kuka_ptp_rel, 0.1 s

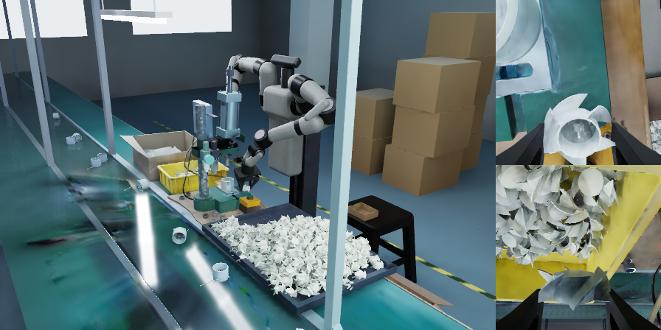R joints -82 88 -114 -139 -87 -6 -39, 273 -198 141, 53 -1 -85, 1 100 0, 41. L joints -54 70 -77 -130 4 32 -49, 302 120 89, -8 -29 -96, -98 19 2, 42. Camera 1281 1545 823, -54 -77 -34, -82 57 0

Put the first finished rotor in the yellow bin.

R: PTP_REL {A1 -0.07, A2 0.53, A3 0.94, A4 1.06, A5 1.65, A6 -2.23, A7 1.15}
R: GRIP(35.9)
L: PTP_REL {A1 0.15, A2 -0.25, A3 -0.07, A4 0.18, A5 -0.11, A6 0.12, A7 0.15}
L: GRIP(38.2)
